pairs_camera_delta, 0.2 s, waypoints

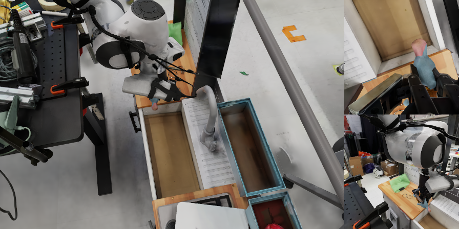R -55 -61 837, -1 47 88, -98 -16 8, 22. Camera 959, 0 -45 -89

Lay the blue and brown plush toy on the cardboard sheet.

position x=-1 y=+0 z=+1 rotation rx=+0.1 ry=-0.1 rz=-0.3 grip=-22
